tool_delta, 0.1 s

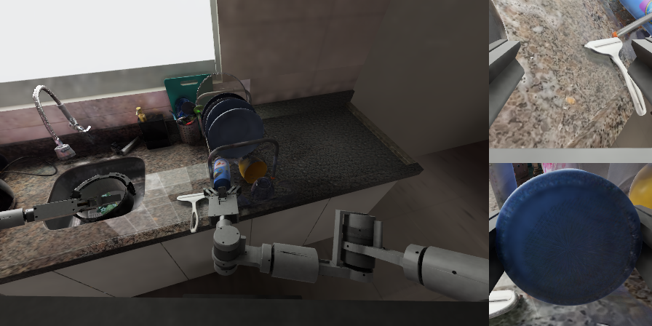R -79 655 482, -11 33 94, 99 0 12, 60. L -444 643 395, 71 46 53, 66 -70 -27, 65. Base. Camera 758, 1 75 66, 100 -1 0

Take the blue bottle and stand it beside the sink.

R500500500500500500491 L487539507491508489508 B500500500
